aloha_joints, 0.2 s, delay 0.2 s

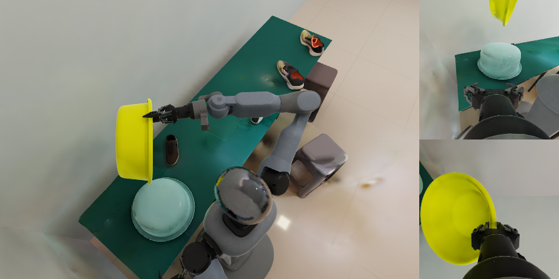R joints -96 -32 88 115 30 6 -2, 504 18 633, 56 83 -3, 2 2 100, 24. L joints 161 -85 -71 -131 -33 -18 37, 92 334 124, 78 -21 -59, -27 -96 -1, 103. Camera -35 185 1388, 34 -33 -88, -69 -72 0
[2.807, -1.477, -1.245, -2.288, -0.569, -0.315, 0.640, 1.00, -1.674, -0.564, 1.527, 2.016, 0.519, 0.105, -0.043, 0.23]

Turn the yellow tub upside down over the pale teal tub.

[2.807, -1.477, -1.245, -2.288, -0.569, -0.315, 0.640, 1.00, -1.835, -0.733, 1.582, 2.095, 0.450, 0.066, 0.317, 0.00]
